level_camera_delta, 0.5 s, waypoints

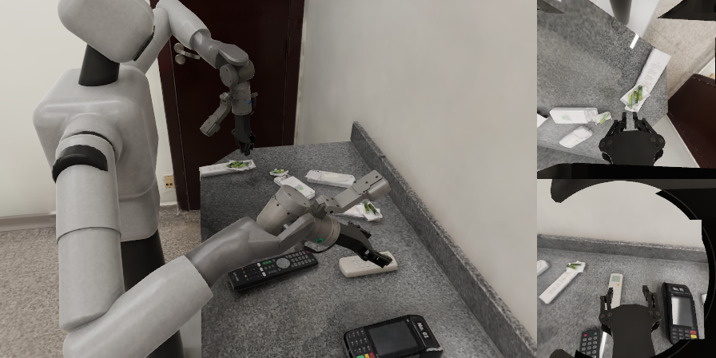R 224 547 555, 77 58 27, 33 0 -94, 70. L -70 592 1019, 4 100 3, -66 0 75, 14. Camera 666, 0 56 83, 100 -1 0

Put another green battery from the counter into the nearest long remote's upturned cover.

R500500500500500500501 L541457499508500490546
